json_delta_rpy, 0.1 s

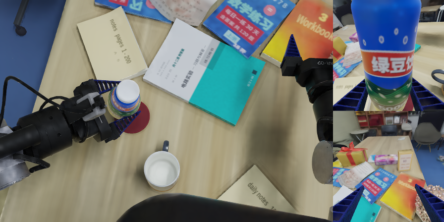R 540 -220 237, 96 15 -26, 14 -99 -3, 103. L 387 142 141, 62 -71 -32, -78 -56 -26, 68. Camera 130 19 883, 31 5 -95, 17 -99 0

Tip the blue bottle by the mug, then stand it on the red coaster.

{"left": {"position": {"x": 1.9, "y": -0.1, "z": -8.3}, "rotation": {"roll": -2.8, "pitch": 2.2, "yaw": 0.1}, "grip": 0.26}}
